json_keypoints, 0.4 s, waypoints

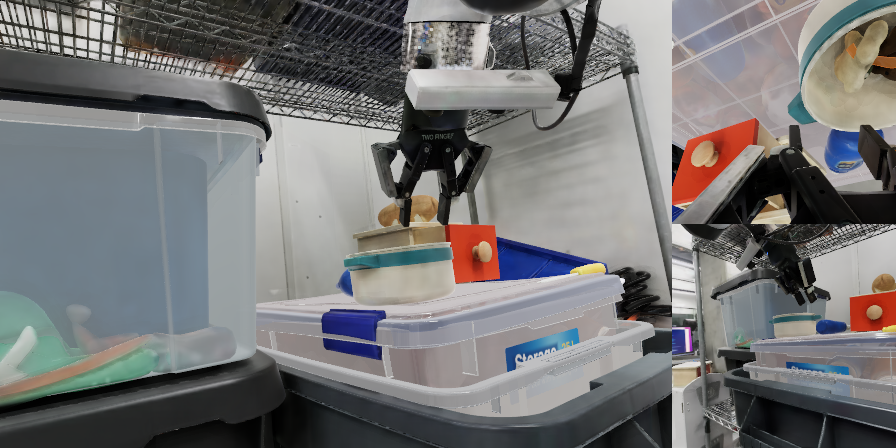R 653 -2 354, 52 -17 -84, 35 94 3, 47. Camera 267 334 291, 87 -47 13, -46 -88 -9
{"arm": {"points": [591.1, 17.8, 454.9, 641.2, -33.2, 353.0, 664.7, 29.0, 355.1]}}

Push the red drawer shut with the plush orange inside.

{"arm": {"points": [576.5, -59.2, 441.8, 647.3, -99.2, 347.7, 657.2, -34.4, 350.4]}}
